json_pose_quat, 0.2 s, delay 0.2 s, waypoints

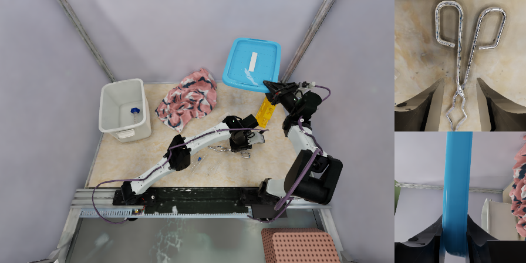R 409 -300 331, 91 41 8, 8 2 -100, 17. L 248 -205 37, 1 -38 -93, -100 -1 -1, 39. Camera -108 -23 859, 48 3 -87, 0 -100 -3
{"right": {"position": [0.409, -0.300, 0.331], "rotation": [0.614, -0.573, 0.364, -0.402], "gripper": 0.017}, "left": {"position": [0.248, -0.205, 0.037], "rotation": [0.131, 0.698, -0.690, 0.139], "gripper": 0.039}}

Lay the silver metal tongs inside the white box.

{"right": {"rotation": [0.616, -0.577, 0.360, -0.398], "gripper": 0.000}, "left": {"position": [0.245, -0.205, 0.018], "rotation": [0.119, 0.707, -0.685, 0.128], "gripper": 0.040}}
